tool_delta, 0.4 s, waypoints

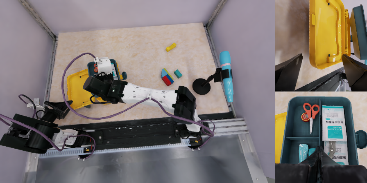R -179 658 300, -29 54 79, 96 16 25, 2. L -394 745 190, 33 29 90, 45 -89 12, 89. Camera 840, -1 94 34, 100 2 0

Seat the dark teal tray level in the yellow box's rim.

R492505506502499500498 L500500500500500500501
